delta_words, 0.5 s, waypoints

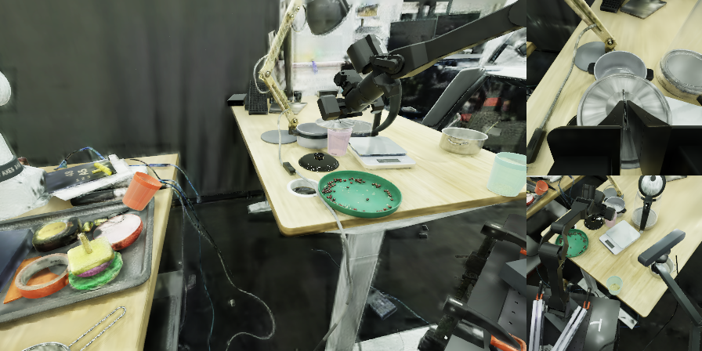R 213 209 738, -28 64 71, 93 -1 37, 2. Camera 337, -1 48 88, 100 2 0

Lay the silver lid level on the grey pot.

R left 36 up 4 away 99 tipaway 3 tipleft 1 close 2
